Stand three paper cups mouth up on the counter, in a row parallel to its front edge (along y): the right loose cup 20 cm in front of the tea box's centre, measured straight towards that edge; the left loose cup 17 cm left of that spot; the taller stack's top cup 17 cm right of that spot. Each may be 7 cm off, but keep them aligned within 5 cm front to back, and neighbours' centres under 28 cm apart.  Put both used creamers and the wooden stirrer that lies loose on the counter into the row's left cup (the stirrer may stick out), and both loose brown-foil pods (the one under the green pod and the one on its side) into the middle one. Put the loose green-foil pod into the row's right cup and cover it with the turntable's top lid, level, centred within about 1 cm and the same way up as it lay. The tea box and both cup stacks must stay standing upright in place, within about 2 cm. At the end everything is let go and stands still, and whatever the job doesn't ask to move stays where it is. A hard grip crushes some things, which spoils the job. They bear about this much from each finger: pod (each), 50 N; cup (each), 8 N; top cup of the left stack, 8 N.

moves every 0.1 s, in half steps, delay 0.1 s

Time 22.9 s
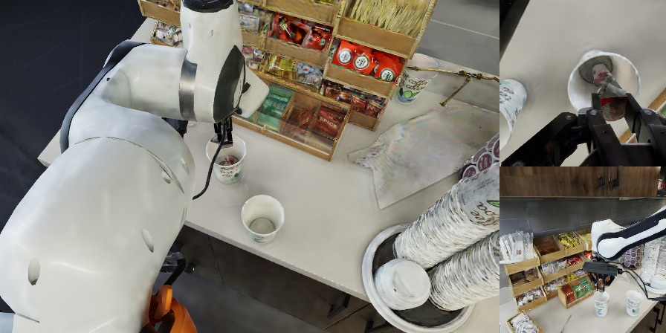C562 R484677356499600500484500599028e466577242

hold
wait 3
R500524500
R500548500
R501570503
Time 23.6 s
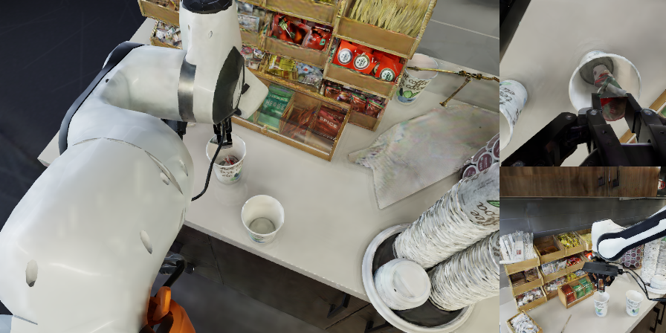C562 R484678355499600500484500599028e466577242

R502582504
R503580506
R504572509
R506554510
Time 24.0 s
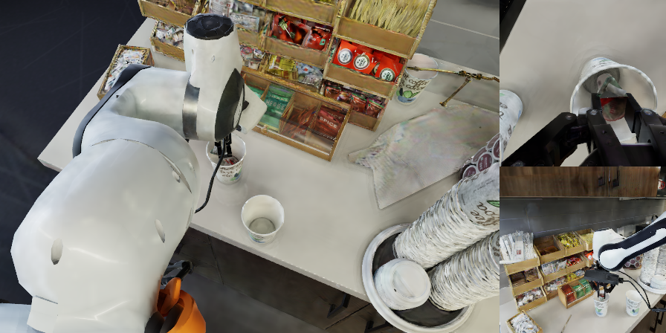C562 R483688355498600500484499599028e467578244

R508540509
R508524509499500497514
R509514508500500496506
R509510508500500496506
